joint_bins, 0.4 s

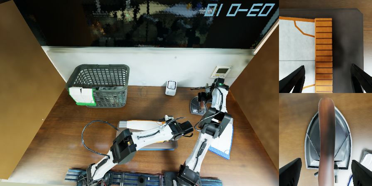R joints -30 137 131 -66 -7 -15, 486 -496 118, 34 -5 -94, -21 -98 -3, 76. L joints -69 132 119 -66 -24 -66, 248 -182 100, 44 0 -90, 0 -100 0, 67. Camera -63 -19 862, 65 2 -76, 1 -100 -2

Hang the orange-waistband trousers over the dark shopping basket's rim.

128 128 126 129 128 128 184 128 129 131 126 128 128 162
